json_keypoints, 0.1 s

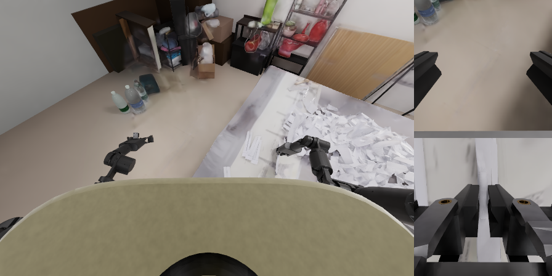R 558 -533 122, 25 -11 -96, -39 -92 0, 8. L 605 405 284, 74 1 -67, 1 -100 0, 78. Base. Camera 119 0 1046, 53 0 -85, 0 -100 0
{"right": {"points": [527.0, -520.2, 237.3, 563.0, -520.3, 121.9, 552.0, -546.3, 122.0]}, "left": {"points": [515.4, 403.6, 364.7, 604.9, 355.8, 284.2, 604.2, 453.4, 284.6]}, "base": [0.0, 0.0, 0.000]}

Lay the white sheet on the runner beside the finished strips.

{"right": {"points": [530.4, -510.3, 232.2, 566.8, -514.4, 117.5, 559.0, -532.8, 117.5]}, "left": {"points": [515.3, 403.6, 364.8, 604.9, 355.9, 284.2, 604.2, 453.5, 284.8]}, "base": [-0.1, 0.0, 0.000]}
